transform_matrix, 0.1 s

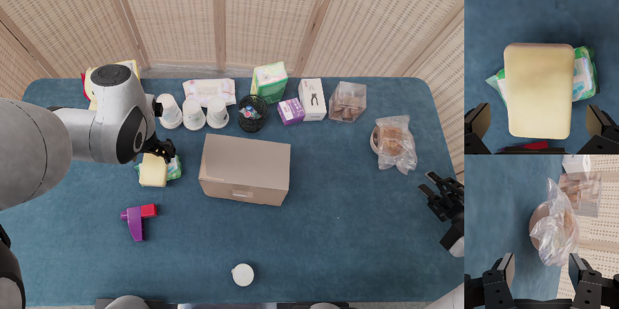R 383 -540 83, 83 38 -41, 36 19 91, 50. L 419 228 94, -13 1 -99, -2 -100 -1, 85. Camera 150 0 848, 36 0 -93, 4 -100 1
right matrix: -0.418 0.362 0.833 0.383 0.908 0.186 0.375 -0.540 -0.019 0.913 -0.407 0.083; gripper: 0.050
left matrix: 0.991 -0.023 -0.128 0.419 -0.022 -1.000 0.015 0.228 -0.129 -0.012 -0.992 0.094; gripper: 0.085

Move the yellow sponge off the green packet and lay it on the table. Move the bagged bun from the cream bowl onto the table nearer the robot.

right matrix: -0.265 0.284 0.921 0.402 0.964 0.073 0.255 -0.513 0.006 0.956 -0.294 0.069
left matrix: 0.991 -0.015 -0.136 0.420 -0.014 -1.000 0.007 0.227 -0.136 -0.005 -0.991 0.062
